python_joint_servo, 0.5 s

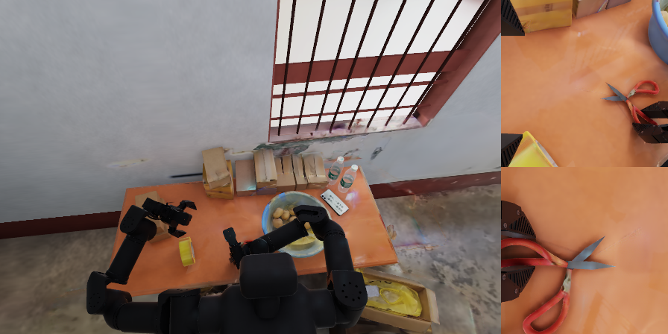R joints -75 -12 111 -111 -137 -3 -73, 285 89 17, 22 8 -97, 36 -93 0, 36. L joints -20 68 -13 -110 -5 -5 -82, 424 296 176, 21 -35 -91, -83 43 -36, 108. Camera -80 41 1336, 56 -3 -83, -7 -100 -1
right.servo_j([-1.316, -0.210, 1.942, -1.942, -2.396, -0.044, -1.267])
right.gripper.move(0.036)
left.servo_j([-0.341, 1.192, -0.220, -1.917, -0.094, -0.095, -1.435])
left.gripper.move(0.108)

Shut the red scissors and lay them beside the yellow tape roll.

right.servo_j([-1.314, -0.211, 1.943, -1.943, -2.393, -0.052, -1.269])
right.gripper.move(0.050)
left.servo_j([-0.342, 1.191, -0.221, -1.917, -0.095, -0.096, -1.436])
